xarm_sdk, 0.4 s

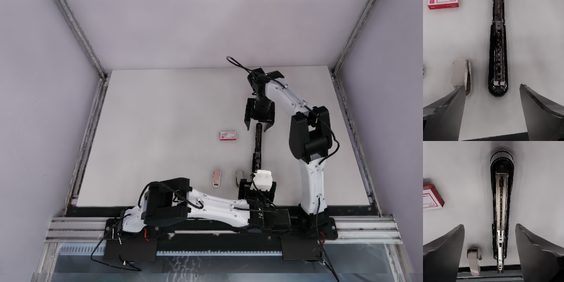R 385 -159 81, 8 1 -100, -14 -99 -2, 55. L 139 -129 95, 94 -10 -33, -11 -99 1, 61. Camera -167 -6 957, 49 3 -87, 0 -100 -3
right.set_servo_cartesian([384.7, -159.5, 80.7, -178.9, -4.2, -8.2])
right.set_gripper_position(549)
left.set_servo_cartesian([138.5, -129.3, 94.8, 178.0, -70.8, -4.2])
left.set_gripper_position(606)

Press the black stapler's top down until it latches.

right.set_servo_cartesian([408.8, -174.6, 70.1, -179.8, -1.9, -7.8])
right.set_gripper_position(547)
left.set_servo_cartesian([132.9, -140.9, 84.9, 179.1, -69.4, -6.5])
left.set_gripper_position(619)
